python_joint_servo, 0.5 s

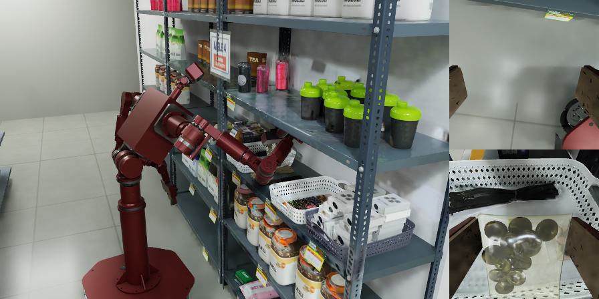R joints -5 43 71 -93 101 87 -47, 673 -274 143, 21 79 -58, 97 -24 2, 57. L joints 63 89 -75 -78 8 53 -19, 383 405 -417, 23 0 -97, 1 -100 0, 74. Base. Head -30 56. Camera -481 -1849 814, 46 82 -34, 87 -49 0
right.servo_j([-0.079, 0.755, 1.245, -1.630, 1.763, 1.510, -0.815])
right.gripper.move(0.057)
left.servo_j([1.097, 1.561, -1.308, -1.356, 0.136, 0.919, -0.338])
left.gripper.move(0.074)
base.move(0.000, 0.000, 0.000)
head.move(-0.525, 0.977)

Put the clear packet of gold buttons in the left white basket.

right.servo_j([-0.085, 0.760, 1.151, -1.770, 1.803, 1.419, -0.763])
right.gripper.move(0.045)
head.move(-0.525, 0.980)
